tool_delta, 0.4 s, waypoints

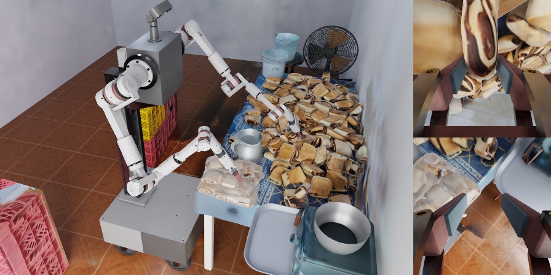R 138 1052 1237, 47 87 18, 36 0 -93, 50. L 561 1193 1776, 51 78 36, -3 -41 91, 41. Base. Head 0 52. Camera 1324, 0 56 83, 100 0 0

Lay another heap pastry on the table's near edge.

R500500500500500500501 L500499499501501501491 B500500500 E500499
